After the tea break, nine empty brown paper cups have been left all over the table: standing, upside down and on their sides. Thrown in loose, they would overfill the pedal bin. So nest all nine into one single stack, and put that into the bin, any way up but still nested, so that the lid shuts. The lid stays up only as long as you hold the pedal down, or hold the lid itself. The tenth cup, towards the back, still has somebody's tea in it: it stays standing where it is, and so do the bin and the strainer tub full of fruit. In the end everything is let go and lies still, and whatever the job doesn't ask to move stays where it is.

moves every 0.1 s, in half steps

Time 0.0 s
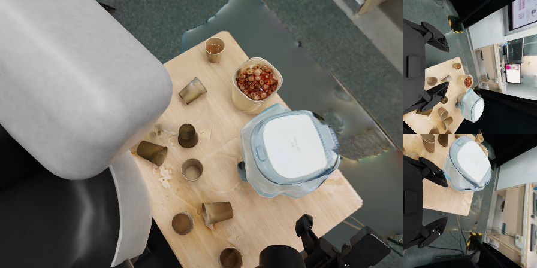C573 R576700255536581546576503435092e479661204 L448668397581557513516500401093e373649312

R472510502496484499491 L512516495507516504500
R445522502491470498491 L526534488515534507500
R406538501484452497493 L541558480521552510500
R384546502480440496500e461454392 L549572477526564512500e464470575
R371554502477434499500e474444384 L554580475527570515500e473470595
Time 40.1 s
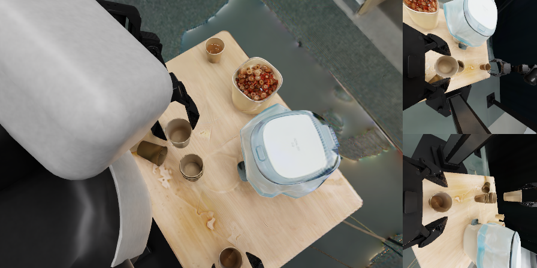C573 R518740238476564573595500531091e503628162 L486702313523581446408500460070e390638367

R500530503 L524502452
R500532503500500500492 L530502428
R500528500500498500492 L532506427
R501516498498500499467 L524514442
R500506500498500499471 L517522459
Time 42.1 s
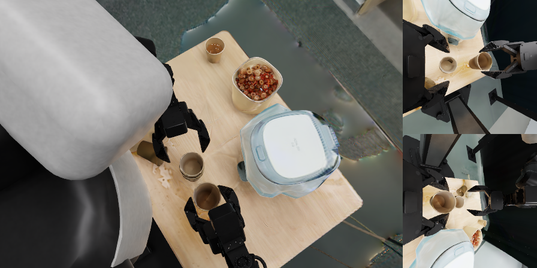C573 R500702280470565570592500539070e511617159 L489711299519579442403506477089e398645363

R473444567503496500490 L475460523505564473500
R485470535 L469476526507568474500
R494484519 L468478525507570477500
Re491506498 L472488526507570474500e530490521
L475500526505568473500e535500509
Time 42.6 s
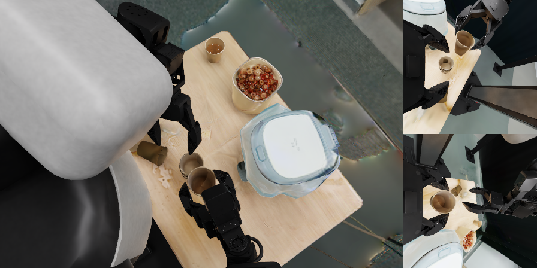C573 R497697287469565570592500540070e510623162 L481705302500579438413530539089e403639372

L475528523505568473500
L476548522505568473500
L473564519505570476500
L477566517504570474500
L477566514504568474500
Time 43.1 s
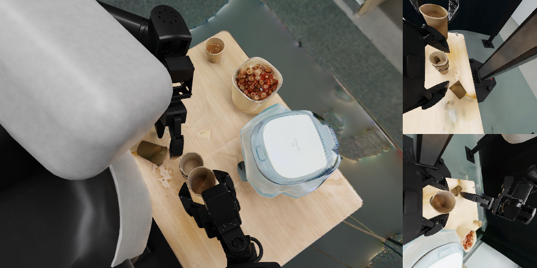C573 R497697287469565570592500540070e510623162 L473718306483583447463544582089e417643370

L476566516504568474500
L474564515504570474504
L477562514504570474500
L485560508501560477500
L483564507501556480500
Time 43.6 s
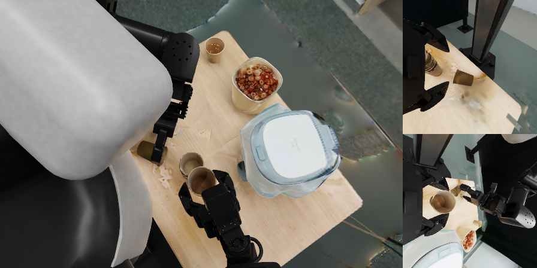C573 R497697287469565570592500540070e510623162 L467735310476589462521543588092e428647364

L486560507502542486500e526476522
L489556504501528490500e527474524
L487532512503514497500
L489510512
L499502507
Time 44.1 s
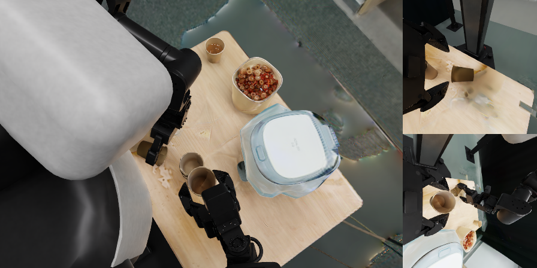C573 R497697287469565570592500540070e510623162 L465743309475591466538542583092e432644367

L502502507
L502502507
L500500506
hold
hold
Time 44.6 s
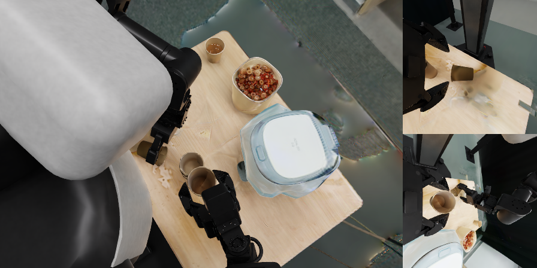C573 R497697287469565570592500540070e509625162 L465743310475591466537541583092e432644367

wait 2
R489502525
R478502550
R465498570 L500500503512500495500
R464502575 L500500506522500490500e497502497
R470512559 L501498493522500490500e500502500
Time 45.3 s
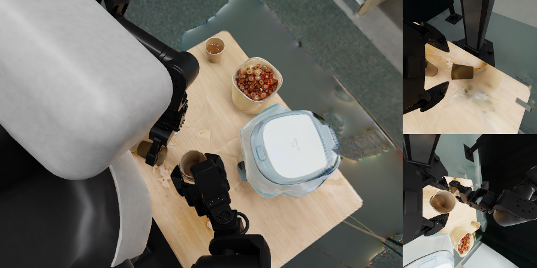C573 R492699299470565570592500540070e506638171 L466743311480595476538530587092e431645366

R480520541 L499502504526502488500
R491536519 L498524499514502493500
R495540509 L496544486
R497556500 L498558496e522498496
R498566499e478516507 L494562495e525498493
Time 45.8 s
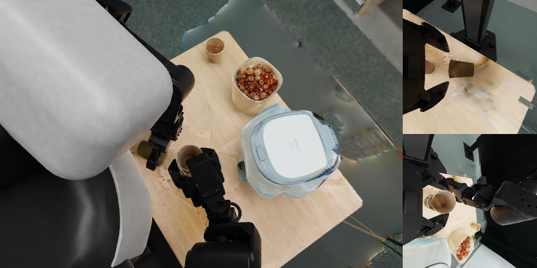C573 R490708304469564570591499540070e504644176 L466752311484597484539521589092e432646364

R500572497e475518510 L496554502503502500493
R497570497 L496544499502502501493
R497552497 L498524496499500502467
R497536497 L498508496500500500470
R502514501501500498518 L501500498500500500478
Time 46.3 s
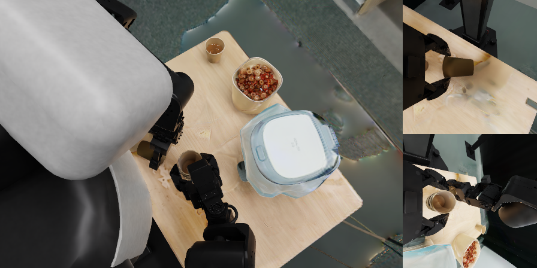C573 R490721303469564570592500540071e500646178 L466759312483597485540521589070e434646363

R500506500500500500518 L501500498500500500490
R505474491502502501515 L501470496498502499490
R511448481500502500507 L503442497497502497490
R538424472501520498464 L514410499483506480490
R556412469506538500462 L521394500473512464490e427426587
